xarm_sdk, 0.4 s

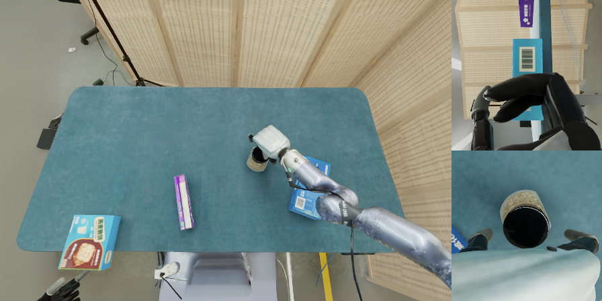R 515 -149 107, 0 0 -100, 76 65 0, 97, tips 2 77 130, -8 162 133, -17 81 89, -32 82 77, -48 76 69. L 103 452 27, 91 -41 0, 1 0 -100, 98, tips 15 71 135, 25 160 139, 39 79 103, 47 79 80, 67 76 77. Camera 268 -17 741, 36 0 -93, 2 -100 1
right.set_servo_cartesian([514.8, -149.0, 107.2, 179.7, -0.1, 130.8])
right.set_gripper_position(793)
right.move_thumb(1.7, 77.0, 130.4)
right.move_index(-8.2, 161.6, 133.2)
right.move_middle(-17.2, 80.7, 89.1)
right.move_ring(-32.4, 81.8, 77.1)
right.move_little(-48.4, 76.4, 69.0)
left.set_servo_cartesian([102.6, 452.5, 26.5, -89.8, 0.3, -114.2])
left.set_gripper_position(811)
left.move_thumb(15.1, 71.3, 135.4)
left.move_index(25.2, 159.9, 139.4)
left.move_middle(39.1, 79.4, 102.9)
left.move_ring(47.3, 79.3, 79.7)
left.move_little(66.5, 75.9, 77.1)

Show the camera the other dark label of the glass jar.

right.set_servo_cartesian([513.5, -148.6, 104.9, 179.9, -0.2, 130.9])
right.set_gripper_position(839)
right.move_index(-8.2, 161.6, 133.3)
left.set_servo_cartesian([102.8, 452.4, 26.6, -89.8, 0.3, -114.2])
left.set_gripper_position(850)
left.move_thumb(15.1, 71.7, 135.2)
left.move_index(25.2, 159.8, 139.4)
